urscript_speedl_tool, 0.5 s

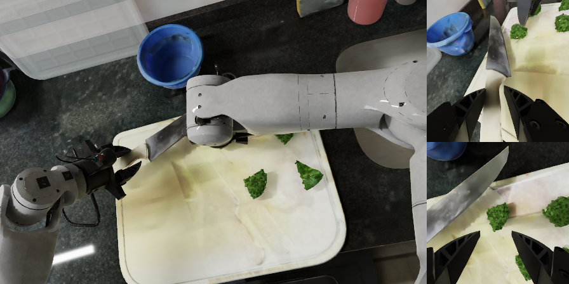R -117 795 288, -7 99 16, 100 7 -3, 60. L -329 801 262, 42 76 50, 56 22 -80, 39. Camera 870, -16 93 34, 99 17 0

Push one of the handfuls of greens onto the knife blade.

speedl(in_tool([0.009, 0.011, 0.080, -0.01, 0.00, -0.05]), a=5) # right
rq_move(87) # right
speedl(in_tool([-0.007, -0.035, 0.005, 0.00, 0.00, 0.00]), a=5) # left
rq_move(255) # left
